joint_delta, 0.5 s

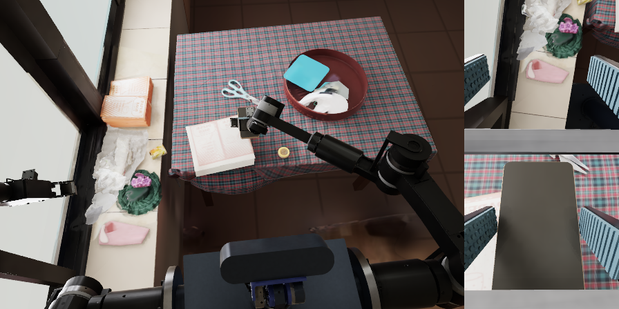R joints -11 102 -36 51 61 59, 663 -48 100, 59 0 -81, -2 -100 -1, 72. L joints 130 8 114 -100 -120 157, 305 498 410, 32 -1 -95, 8 -100 3, 84. Camera -24 59 1212, 44 -2 -90, -10 -99 -2

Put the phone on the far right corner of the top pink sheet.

R511536526517442413493
